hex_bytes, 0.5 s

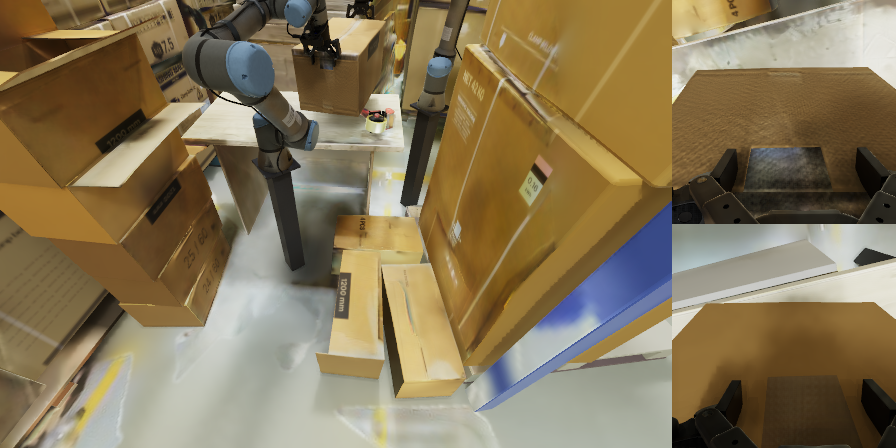R 117 412 1839, -9 95 -29, 95 0 -31, 88. L -55 416 1306, 9 95 29, -95 -1 31, 88. Camera 745, -1 72 69, 100 2 0

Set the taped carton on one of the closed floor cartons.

4A6BA18FC7C97EC740001B422AD6C27CB80A739000
